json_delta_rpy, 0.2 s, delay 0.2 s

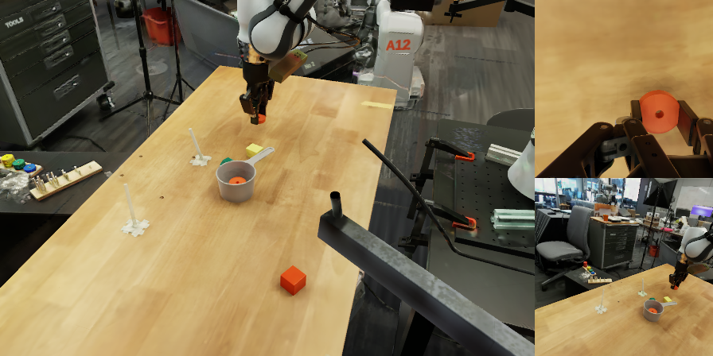R 657 -135 37, 0 0 -100, 16 99 0, 36. Camera 280 808 639, 27 -73 -62, -94 -35 0

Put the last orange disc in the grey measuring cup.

{"arm": {"position": {"x": -9.6, "y": 55.3, "z": 8.9}, "grip": 0.00}}
